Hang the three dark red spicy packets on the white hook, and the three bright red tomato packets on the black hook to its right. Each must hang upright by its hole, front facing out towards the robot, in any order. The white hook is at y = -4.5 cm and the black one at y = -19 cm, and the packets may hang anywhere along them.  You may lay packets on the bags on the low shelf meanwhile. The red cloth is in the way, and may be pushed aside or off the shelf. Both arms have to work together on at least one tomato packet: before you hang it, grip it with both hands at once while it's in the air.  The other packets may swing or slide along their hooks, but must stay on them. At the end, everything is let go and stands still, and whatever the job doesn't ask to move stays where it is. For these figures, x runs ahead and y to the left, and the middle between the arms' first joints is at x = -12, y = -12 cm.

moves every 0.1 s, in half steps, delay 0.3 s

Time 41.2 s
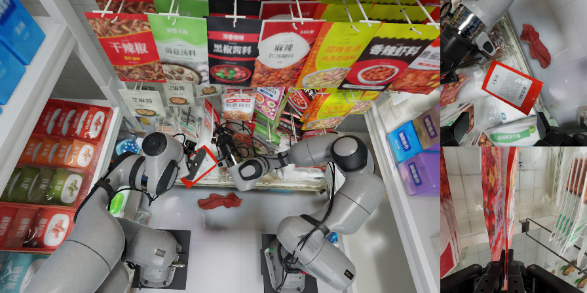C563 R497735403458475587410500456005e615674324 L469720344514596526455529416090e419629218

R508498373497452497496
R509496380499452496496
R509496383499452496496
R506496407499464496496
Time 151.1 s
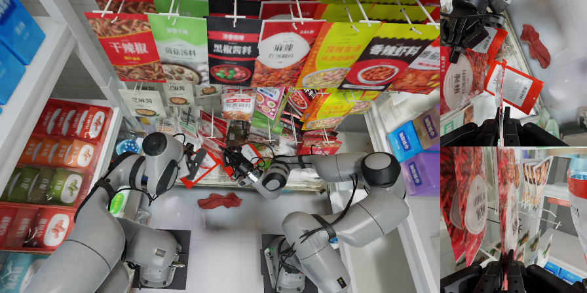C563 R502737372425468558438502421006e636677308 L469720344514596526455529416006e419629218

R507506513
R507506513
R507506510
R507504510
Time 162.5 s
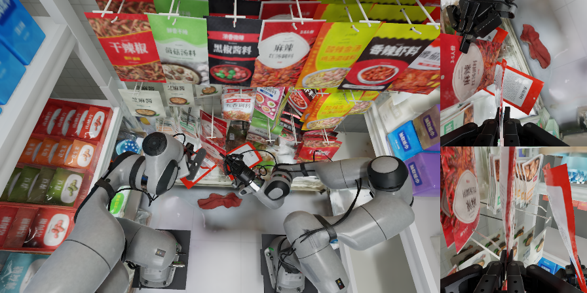C563 R502735362426469559437501422005e639675303 L469720344514596526455529415006e419629218

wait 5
R498488515503502506496
R496474528505506512496
R496474528505506512496
R498482524504506510496
R499492517500506508496
R502496514498506507496
R504496513498506507496
R504496513500506506496
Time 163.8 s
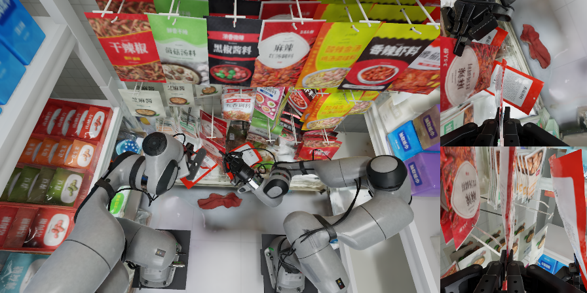C563 R502732364427466559437502422005e638676304 L469720344514596526455529415006e419629218

R505498512500506506496
R503502509
R503504506
R501506501
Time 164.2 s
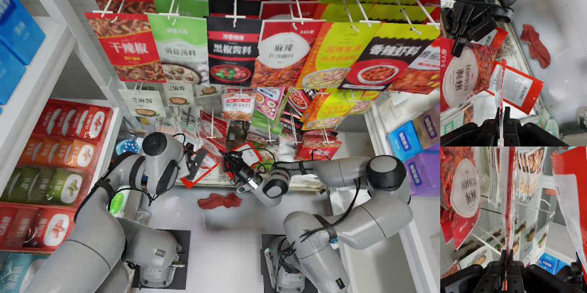C563 R502732364428465559436501423005e638677304 L469720344514596526455529415006e419629218

R503506500
R501504499
hold
hold
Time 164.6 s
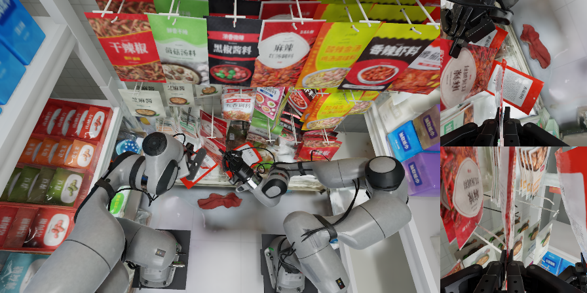C563 R502732365429463561435500424005e639679304 L469720344514596526455529415006e419629218

hold
R500504500
R500508503501496499496
R501512510
R504514516
R504514519
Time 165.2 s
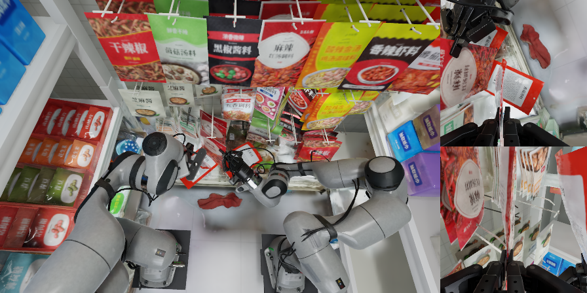C563 R502732365430464561435499424005e639680305 L469720344514596526455529415006e419629218

R502514520
R502514520
R502512517500496503496
R502512514500494503496
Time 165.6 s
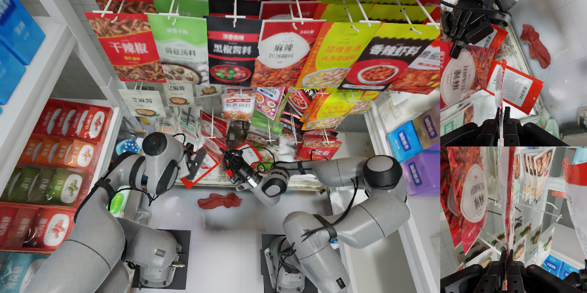C563 R503734368429464561434501425005e638680306 L469720344514596526455529415006e419629218

R501510507498494504496
R500506500498494504496
R499506501498494504496
R498506504498494504496
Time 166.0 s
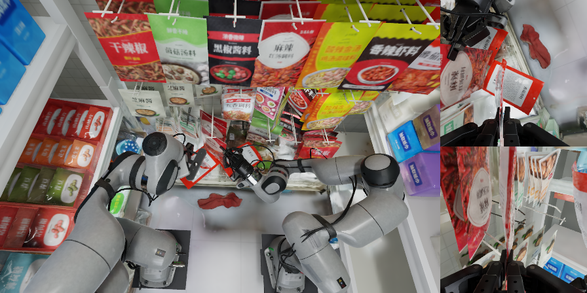C563 R503736371429464561434502425005e637680307 L469720344514596526455529415006e419629218

R497508508498494504496
R494508511498494504496
R495508507498494504496
R496506504498494504496
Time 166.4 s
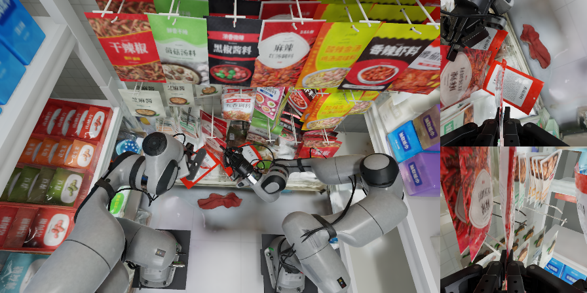C563 R503736372430464561434502425005e636680308 L469720344514596526455529415006e419629218

R497504500498494504496
R499504499498494504496
R499504496498494504496
R499504496498494504496
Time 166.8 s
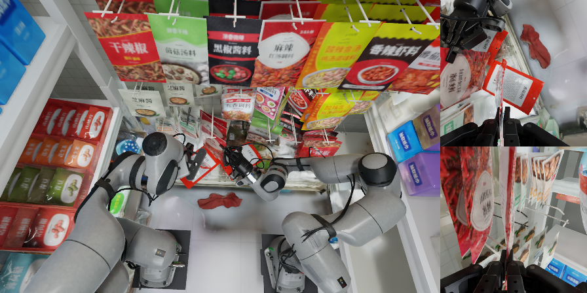C563 R503736374430464561434502425005e636681309 L469720344514596526455529415006e419629218

R499504496
R499504496
R499504496
R499502496
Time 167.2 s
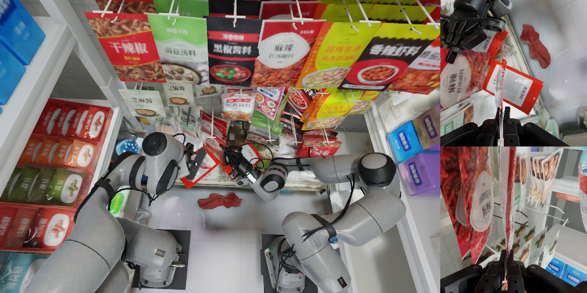C563 R503737374430463561434501424005e636682309 L469720344514596526455529415006e419629218

R499502496
R499502496
hold
R499500520500506497496
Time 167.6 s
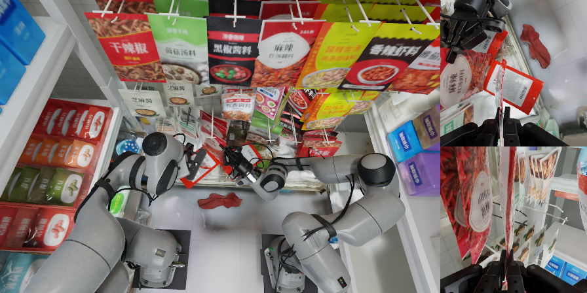C563 R502737374429462560435500424005e636683309 L469720344514596526455529415006e419629218

R498500542500514497496
R496500566500522497496
R494502588499530499496
R492500573499526499496
R492500553499520499496
R496498534499514499496
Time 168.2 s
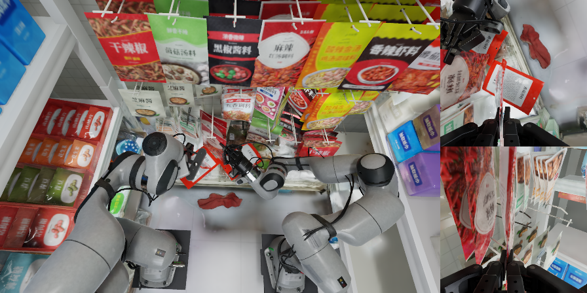C563 R503737377431463562433500426005e636684309 L469720344514596526455529415006e419629218

R502498526499512499496
R503498521500510497514
R503498521500510497514
R502500517499508499514
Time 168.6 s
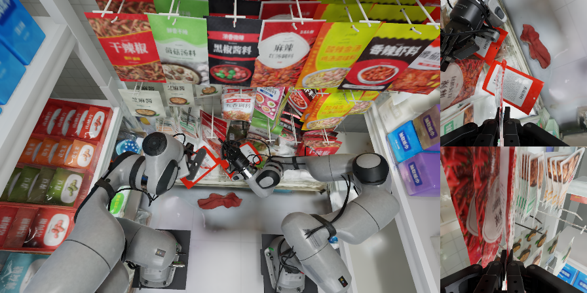C563 R501737383435462566429500430005e634688312 L469720344514596526455529415006e419629218

R501498510
R518498505
R537498504
R546500512
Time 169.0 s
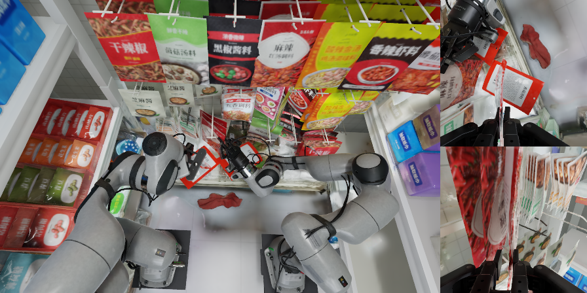C563 R502737385437463569426500433018e634688312 L469720344514596526455529415006e419629218

R555500518
R556498519
R554498520
R543498512500494500500
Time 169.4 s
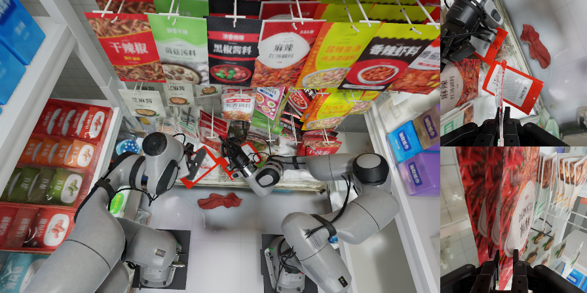C563 R504737387439463570425501434018e635688311 L469720344514596526455529415006e419629218

R538500508499494499500
R560500488499494499512
R585500471499494499512
R585502468499494499511
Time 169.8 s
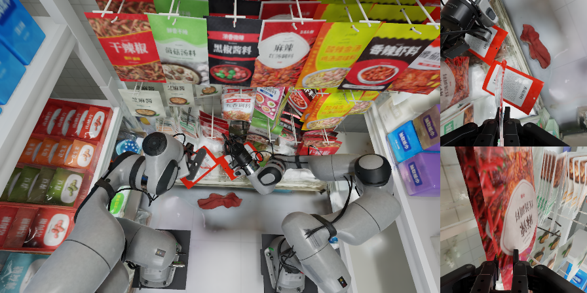C563 R507737390440463570424500435019e636687310 L469720344514596526455529415006e419629218

R570496435500490494515
R545490404502484493515
R524486393502480490514
R503484385503476489500
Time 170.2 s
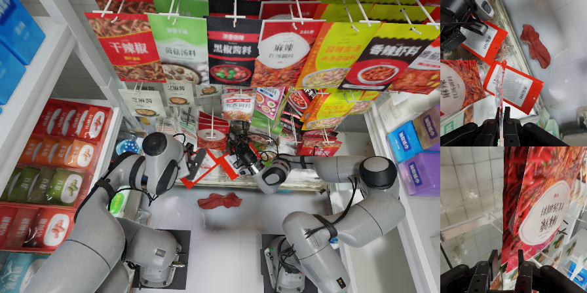C563 R515737390440462571423501436031e638685306 L469720344514596526455529415006e419629218

R490482384505476485500
R480482379505474482500
R483486399503478483500
R483488396505478482500
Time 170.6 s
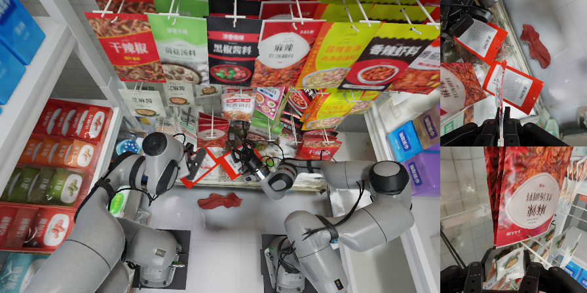C563 R517736380436463567426505433046e642680300 L469720344514596526455529415006e419629218

R481486395506476480500
R476482386508476479500
R484486403508480482500
R484486400506480480500
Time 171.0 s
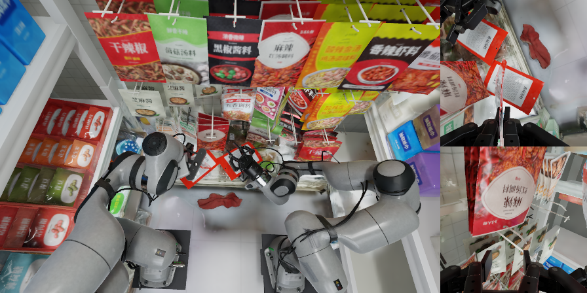C563 R513733368429465561432510427046e641673298 L469720344514596526455529415006e419629218

R484486395506478480500
R479484386508476479500
R487488403506480480500
R478490406506480480500
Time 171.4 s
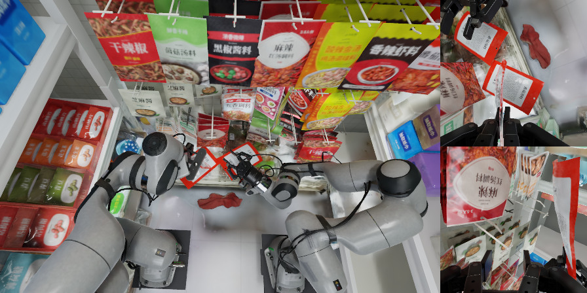C563 R508731357423468554439516423046e640667297 L469720344514596526455529415006e419629218

R468490407506480480500
R461488408506480480500
R443486433505484485500
R434488461503490486500
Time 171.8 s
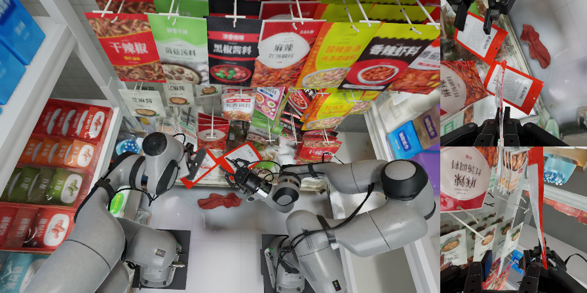C563 R503728345417471547446523419046e638660294 L469720344514596526455529415006e419629218

R437494479500494489500
R434496490500494492500
R436498499499494493500
R442500508500496494500
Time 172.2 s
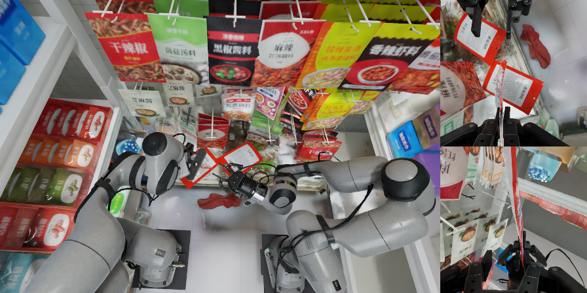C563 R495724338413474542452528417046e635656296 L469720344514596526455529415006e419629218

R453500511
R461500511
R470500512e499530523
R476500512e505530517
